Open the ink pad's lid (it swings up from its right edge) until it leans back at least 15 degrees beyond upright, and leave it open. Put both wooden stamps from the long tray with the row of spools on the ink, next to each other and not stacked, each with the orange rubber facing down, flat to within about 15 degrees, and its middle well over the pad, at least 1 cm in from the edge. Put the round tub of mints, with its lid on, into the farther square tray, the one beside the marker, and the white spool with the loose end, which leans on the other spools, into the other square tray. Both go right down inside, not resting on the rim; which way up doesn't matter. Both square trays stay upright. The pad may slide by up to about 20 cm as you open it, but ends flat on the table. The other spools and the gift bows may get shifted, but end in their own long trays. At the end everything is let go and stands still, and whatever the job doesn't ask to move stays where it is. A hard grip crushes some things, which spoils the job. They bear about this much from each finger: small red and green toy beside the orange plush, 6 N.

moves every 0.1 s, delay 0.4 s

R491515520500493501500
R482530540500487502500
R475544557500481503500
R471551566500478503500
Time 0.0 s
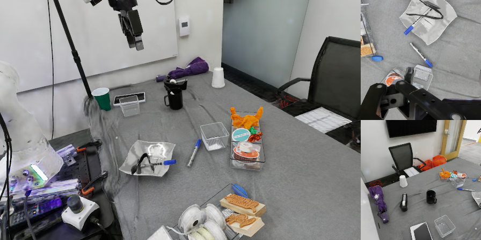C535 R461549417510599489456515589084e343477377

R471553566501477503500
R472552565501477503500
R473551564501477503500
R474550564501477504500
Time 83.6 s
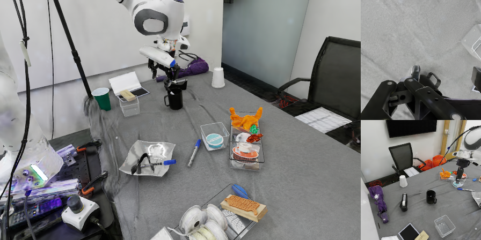C535 R473598463474595518422468555070e394483402

R546508443490529504500
R545509442490529502500
R544510440490529501500
R543511439490529500500
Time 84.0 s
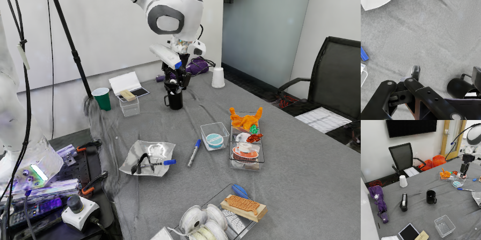C535 R486598445472595515444472578070e400486400

R543513437490529500500
R544516436490529499500
R545519434490529498500
R545521433490529498500
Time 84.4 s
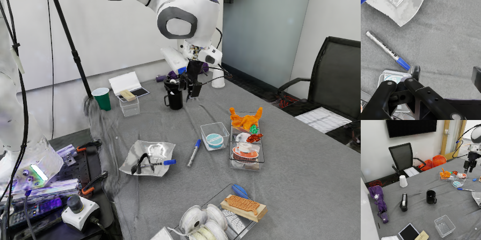C535 R498599425476596513470480593070e404488398

R545523431490530498500
R545523430490530498500
R545524430490529498500
R545525429490529498500
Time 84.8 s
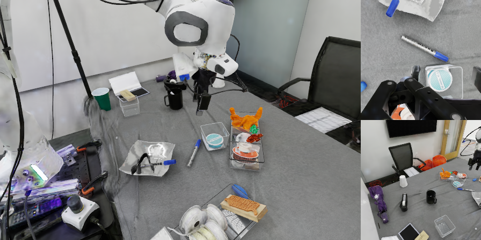C535 R509602404482598510499489599070e409491395

R546525429490529498500
R546526429490529498500
R547527429491529498500
R547527429491530498500
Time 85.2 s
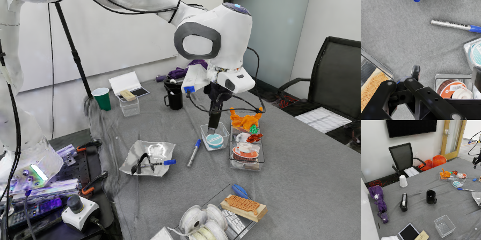C535 R519606382487599506529498596070e416496392

R547528432491529498500
R545529435492529498500
R537534451495522499500
R529540466497516500500
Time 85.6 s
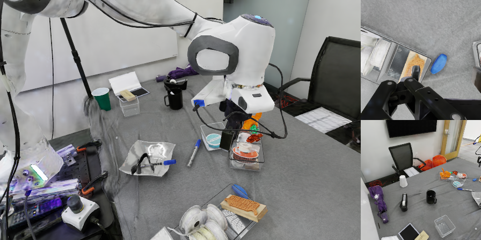C535 R530610359490600499556507582070e425505388

R520539484499509500500
R514535495500505501500
R510525501
R509515503
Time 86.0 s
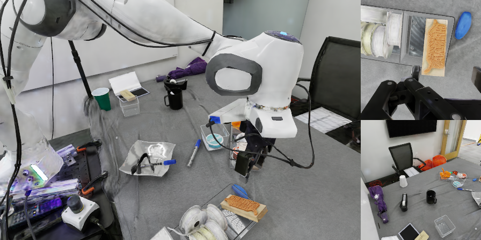C535 R539617341492599492575511565070e433517384

R507510502
R505508502
R504508501
R503509501
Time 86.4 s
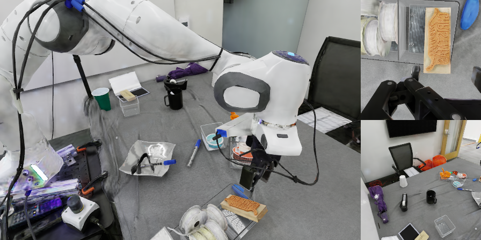C535 R541624339491599491577513563070e436523382

R502509500
R501507500
R501504501
hold
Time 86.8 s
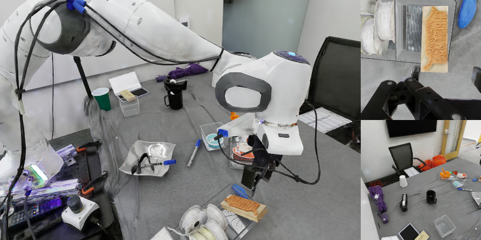C535 R542624340492599492577512562070e437525382

R500499502
R500498502
R499498501
hold
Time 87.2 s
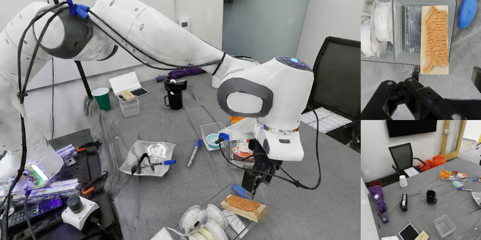C535 R542626339491599492578512562070e438527381

hold
hold
hold
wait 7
R498500500
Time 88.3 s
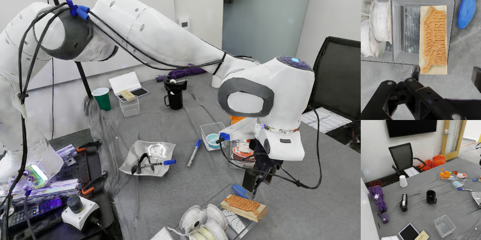C535 R543626340491599493578511562070e438527381

R498501500
R498501500
R499511492505498500500
R501521484509497501500
R502529478512496501500
R507532474513496500500
R511530478510496499500
